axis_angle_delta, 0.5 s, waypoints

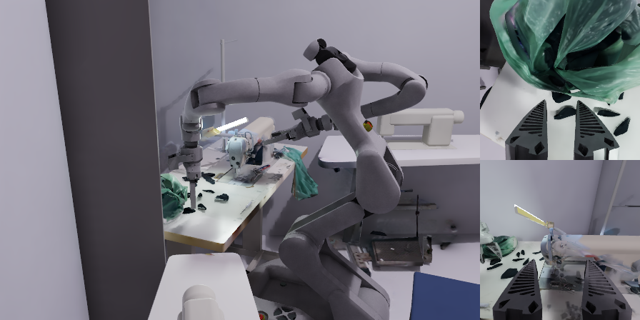R 282 -259 210, 93 1 -37, 2 -100 1, 119. L 473 161 41, 0 0 -100, 49 -87 0, 74. Camera -327 1667 840, 34 -87 -34, -93 -37 0

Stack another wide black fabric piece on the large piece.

right gripper: 11.9
left position: 0.7 0.4 -2.4; rotation: -0.55 -0.14 -0.82 0.1; gripper: 6.8
